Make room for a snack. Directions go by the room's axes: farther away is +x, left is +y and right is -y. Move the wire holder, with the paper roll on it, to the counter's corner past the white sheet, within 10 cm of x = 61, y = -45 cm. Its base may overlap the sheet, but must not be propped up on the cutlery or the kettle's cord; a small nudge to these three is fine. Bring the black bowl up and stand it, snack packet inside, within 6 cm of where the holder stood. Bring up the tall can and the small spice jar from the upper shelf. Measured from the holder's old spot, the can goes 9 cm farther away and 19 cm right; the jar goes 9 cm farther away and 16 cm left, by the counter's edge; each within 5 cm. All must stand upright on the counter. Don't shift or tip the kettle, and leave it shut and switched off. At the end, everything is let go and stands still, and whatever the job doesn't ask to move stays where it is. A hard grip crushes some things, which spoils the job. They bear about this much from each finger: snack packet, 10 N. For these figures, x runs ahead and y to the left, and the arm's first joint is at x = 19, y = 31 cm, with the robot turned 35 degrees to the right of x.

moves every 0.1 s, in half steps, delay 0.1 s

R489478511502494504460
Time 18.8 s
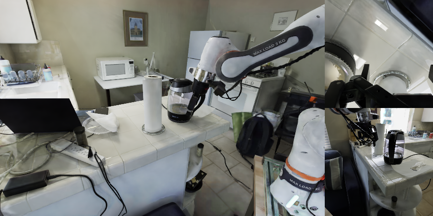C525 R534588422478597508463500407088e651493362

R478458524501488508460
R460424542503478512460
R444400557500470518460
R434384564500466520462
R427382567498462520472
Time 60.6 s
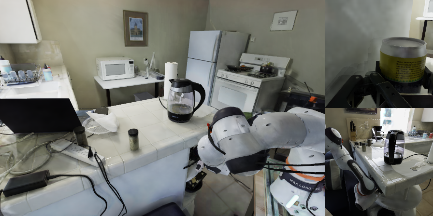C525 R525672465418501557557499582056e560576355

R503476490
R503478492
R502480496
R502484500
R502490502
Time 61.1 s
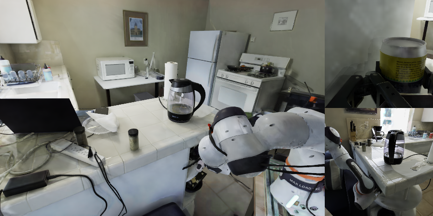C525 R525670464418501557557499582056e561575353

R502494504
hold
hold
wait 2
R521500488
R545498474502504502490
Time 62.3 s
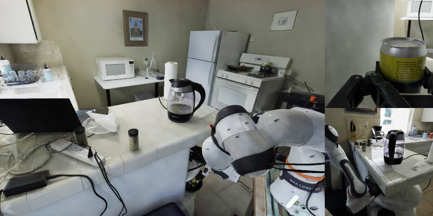C525 R540669459427500569569502573056e561571350

R552484483502556498490
R554482479500558496490
R561482474500560496490
R572480459498562496490
R581476448498562496490
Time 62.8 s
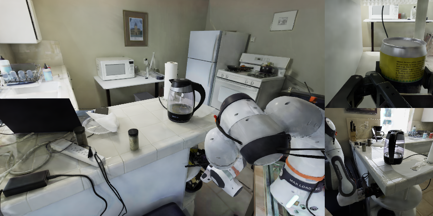C525 R551667455455498589589502545056e563559348

R589470430499564494490
R596464417497566494490
R596456405497564494490
R592446396495562493490
R574422397497554494490
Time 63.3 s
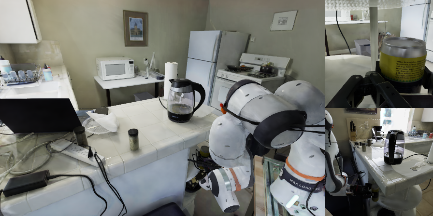C525 R567662441494499600600503506056e567545348

R556398399499546494490
R523366404499534494490
R501344408499526494490
R474326415498514496490
R459316420498506496490
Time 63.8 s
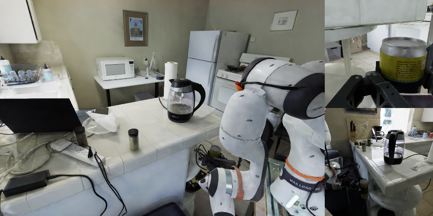C525 R574645423521500598598502479056e578526348

R445314428498498496490
R438316436498492496490
R429320447499488494490
R422324456501484494490
R406330473501480494490
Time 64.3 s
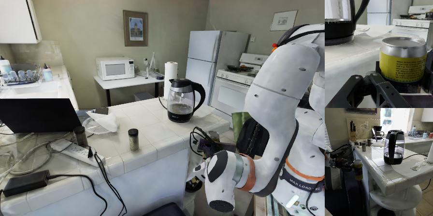C525 R562613411521501598598502479056e599505352

R389336485502476496490
R368346510502474496490
R357356526504474496490
R346376554504476496490
R338396573504476496490
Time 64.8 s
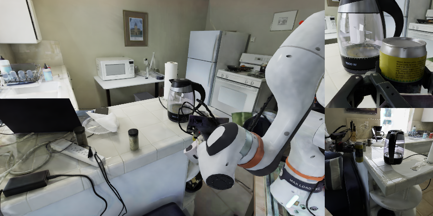C525 R543587411508502600600502492056e616497359

R332426592504476496490
R329444604505476494490
R330464614505476494490
R328478618507476495490
R326494622509476495490
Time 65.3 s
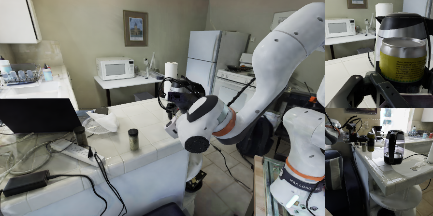C525 R518574430495503600600503505056e615496364

R325504626509476493490
R323512628509476493490
R321516630509476493490
R319518629511476495490
R317520629511476495490e369590548
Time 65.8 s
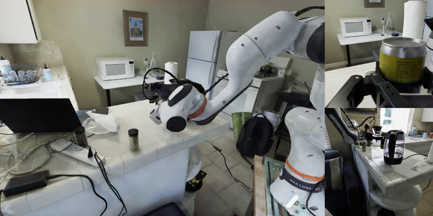C525 R496574456483504599599503517056e602502369

R321524624511476495490e374598554
R326530616509478495490
R344536598509480495490
R356540581509480495490
R379548551509482495490
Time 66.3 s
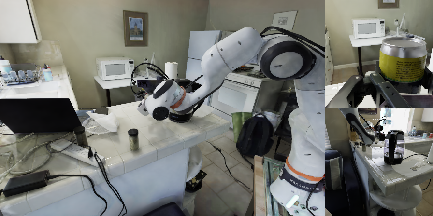C525 R475577479475502597597503525056e587514377

R399554530507484495490
R421558509507488495490
R436560496506488497490
R445556491506490497490
R451552489504490498490
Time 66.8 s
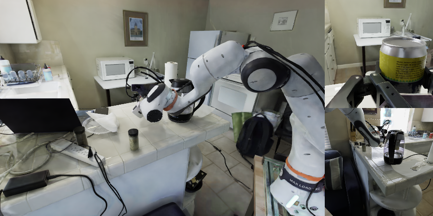C525 R466584486472502596596501528056e579523381

R455544490504490498490
R459538490504492498490
R461532490504492498490
R461530490506492499490
R461524490506492499490
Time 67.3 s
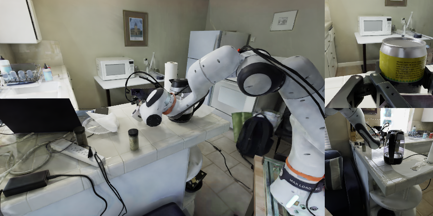C525 R465590486471502596596501529056e576526382

R463520490506492499490
R463516490506492501490
R463514490506492501490
R463514490506492501490
R463514490506492499490
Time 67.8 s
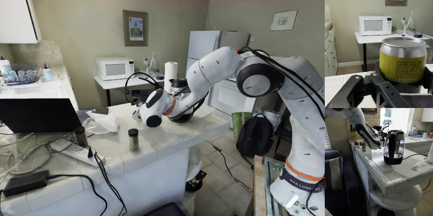C525 R465591486470502596596501530056e576527382

R469514493504494498490
R478512496
R488506499
R498504500
R502504500
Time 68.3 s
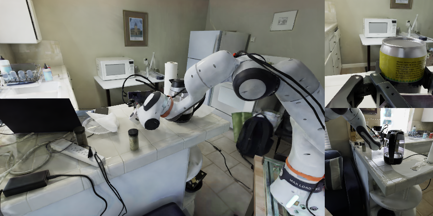C525 R460592485467499595595500533056e574530382

R504504500
R506504499
R506504499
R506504499
R506504499
R506504499
R506504499
R506504499
R506504499
R506504499
R506504499
R506504499
R506504499
R506504499
R506502499498500500524
R504502498498500500524
R512494475498500500524
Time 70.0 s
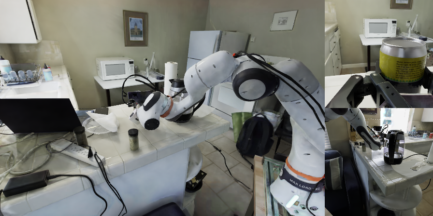C525 R460592485468500595595500532060e574530382

R517480451500500500516
R521454424500500502507
R527434402
R545426392495500512500
R565426392488500517500
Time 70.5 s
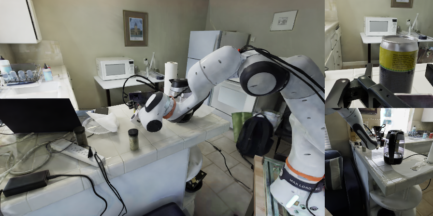C525 R463590476467501594594500533080e578524379

R590440400475500530464
R611452406466500539464
R630474402462504545468
R639494393461506547478
R644512379465510547489
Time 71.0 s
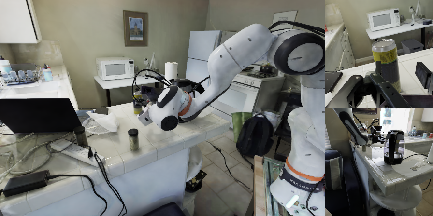C525 R477584457463509593591522534051e594508372

R645524373469514547500
R643532369474518546500
R639534373476518544500
R634536376480520544500
R630536380480520544500
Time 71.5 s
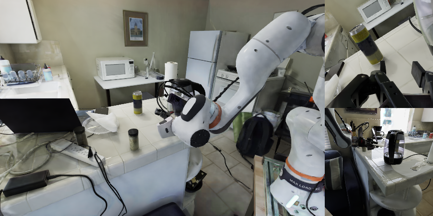C525 R502592432465518592583551521044e611498367

R625544385480522542500
R621550391480522542500
R612562404478522542500
R603572415478522540500
R597592431476524540500
